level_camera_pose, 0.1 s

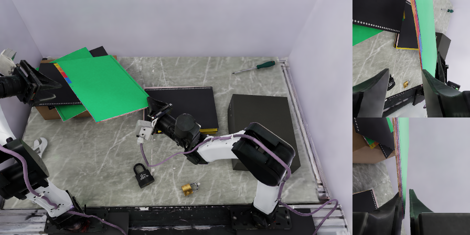R -76 758 529, -78 -7 62, 29 -92 27, 8. L -362 677 512, 51 57 64, 58 -78 23, 46. Camera 971, 2 85 52, 100 -2 0
R481690382422493562529408527008 L409669378551557564558422523046

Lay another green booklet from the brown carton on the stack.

R481691382422495562528408527000 L415668374569545556536411527052
